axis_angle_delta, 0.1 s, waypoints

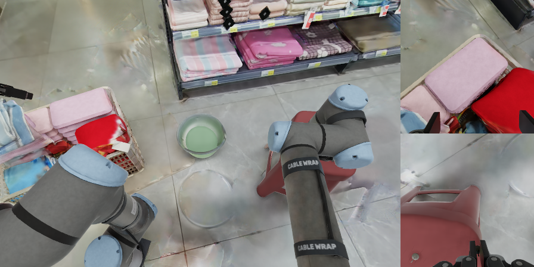R 504 -291 454, 0 -1 -100, 2 100 -1, 8. L 373 678 604, 48 0 -88, 0 -100 0, 87. Camera 87 -38 1171, 47 14 -87, 28 -96 0

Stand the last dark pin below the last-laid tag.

right position: 1.1 -1.6 -0.2; rotation: 0.85 -0.21 -0.48 0.5; gripper: 0.0
left position: 0.0 0.0 0.0; gripper: 8.7
